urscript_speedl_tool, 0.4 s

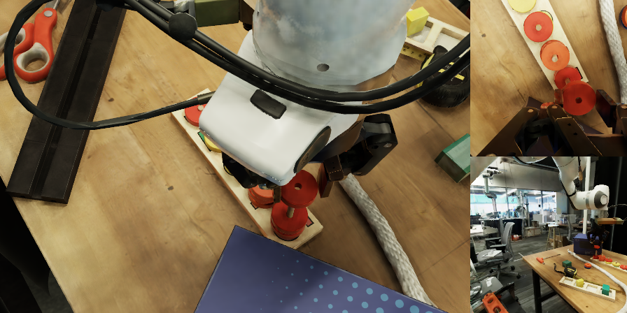R 60 473 221, 2 100 0, 99 -2 11, 36. Camera 571, 0 88 47, 100 0 0

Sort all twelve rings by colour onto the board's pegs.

speedl(in_tool([0.002, 0.003, 0.023, 0.01, 0.01, 0.00]), a=5)
rq_move(255)
